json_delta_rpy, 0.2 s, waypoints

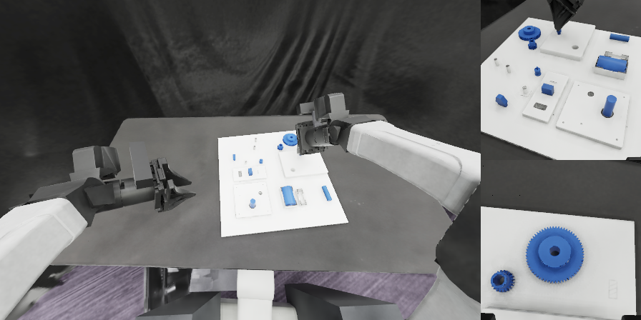R 501 -182 51, 59 9 -80, 14 -99 -1, 27. L 344 182 130, 37 -82 -43, -91 -41 0, 35. Camera 157 37 547, 54 1 -84, -4 -100 -4

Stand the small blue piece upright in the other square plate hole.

{"right": {"position": {"x": 2.0, "y": 0.2, "z": -14.2}, "rotation": {"roll": 0.0, "pitch": 0.9, "yaw": 0.0}}, "left": {"position": {"x": -0.3, "y": -0.2, "z": -0.1}, "rotation": {"roll": 0.0, "pitch": -0.2, "yaw": 0.0}, "grip": 0.49}}
